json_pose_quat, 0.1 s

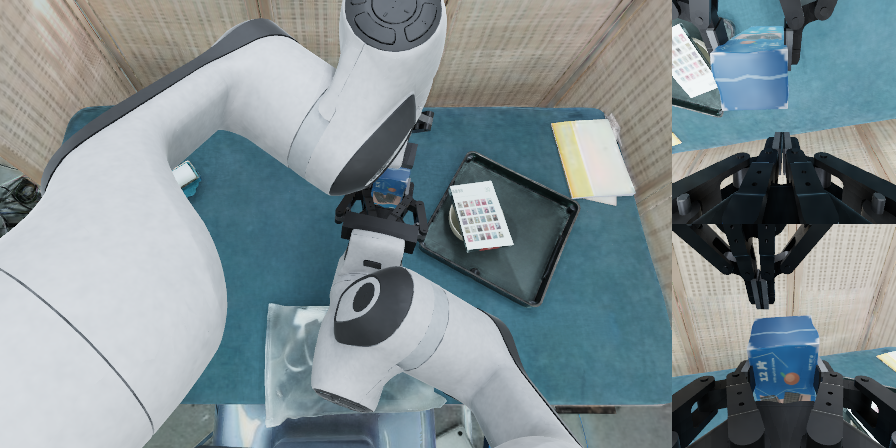R 522 -94 301, 94 -19 -26, -20 -98 2, 46. L 594 -83 353, 36 -10 -93, 19 98 -3, 1. Camera 226 -19 863, 37 1 -93, 4 -100 1
{"right": {"position": [0.522, -0.094, 0.301], "rotation": [0.067, 0.791, -0.073, 0.603], "gripper": 0.046}, "left": {"position": [0.594, -0.083, 0.353], "rotation": [0.186, 0.091, 0.978, -0.033], "gripper": 0.001}}

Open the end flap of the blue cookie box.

{"right": {"position": [0.530, -0.091, 0.305], "rotation": [0.057, 0.785, -0.071, 0.613]}, "left": {"position": [0.594, -0.088, 0.353], "rotation": [0.196, 0.094, 0.976, -0.015], "gripper": 0.000}}
